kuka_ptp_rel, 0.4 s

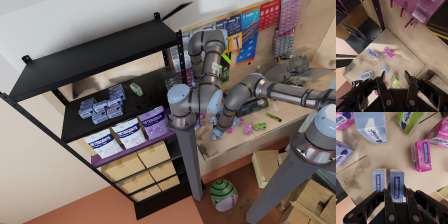R joints -28 -195 -63 -12 90 47, 394 160 81, 0 0 -100, 26 -97 0, 37. L joints -81 -165 -93 -10 100 -81, 609 310 305, 1 17 -98, 100 -1 1, 63. Camera -548 -9 1428, 56 41 -72, 42 -89 -19

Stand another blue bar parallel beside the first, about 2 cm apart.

R: PTP_REL {A1 -0.04, A2 -1.42, A3 1.89, A4 -0.45, A5 0.00, A6 -0.03}
R: GRIP(0.0)
L: PTP_REL {A1 -0.02, A2 0.00, A3 -0.05, A4 -0.05, A5 0.06, A6 -0.03}
